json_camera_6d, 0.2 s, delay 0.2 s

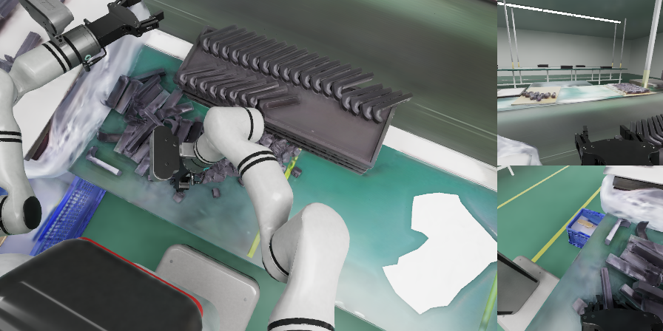R -176 27 762, -50 28 82, -10 -96 26, 22. L -217 -331 668, 64 -64 42, 75 63 -19, 64. Camera 763, 0 -26 -96
{"right": {"position": [-0.176, 0.027, 0.762], "rotation": [-0.861, -0.050, -0.506, -0.100, -0.959, 0.265], "gripper": 0.022}, "left": {"position": [-0.217, -0.331, 0.668], "rotation": [0.140, -0.440, -0.887, 0.752, 0.630, -0.194], "gripper": 0.064}}

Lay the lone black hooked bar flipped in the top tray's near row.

{"right": {"position": [-0.176, 0.024, 0.762], "rotation": [-0.861, -0.051, -0.507, -0.097, -0.960, 0.261], "gripper": 0.022}, "left": {"position": [-0.217, -0.331, 0.668], "rotation": [0.140, -0.440, -0.887, 0.752, 0.630, -0.194], "gripper": 0.064}}
